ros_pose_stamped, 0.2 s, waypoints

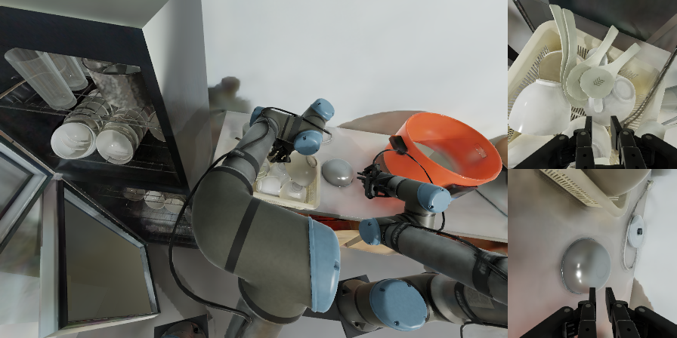R 431 -464 160, 71 -3 -71, 71 -4 71, 16. L 577 -108 157, 14 35 -92, 99 2 16, 27. Camera 88 148 838, 53 -20 -82, -20 -97 10
right_pose: {position: {x: 0.4307, y: -0.4638, z: 0.1599}, orientation: {x: 0.670, y: 0.636, z: 0.264, w: 0.277}}
right_gripper: {position: 0.0159}
left_pose: {position: {x: 0.5770, y: -0.1084, z: 0.1573}, orientation: {x: -0.676, y: -0.711, z: -0.180, w: 0.073}}
left_gripper: {position: 0.0272}

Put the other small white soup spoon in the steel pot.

right_pose: {position: {x: 0.4304, y: -0.4636, z: 0.1600}, orientation: {x: 0.670, y: 0.636, z: 0.264, w: 0.277}}
left_pose: {position: {x: 0.5773, y: -0.1040, z: 0.1473}, orientation: {x: -0.677, y: -0.711, z: -0.179, w: 0.074}}
left_gripper: {position: 0.0216}
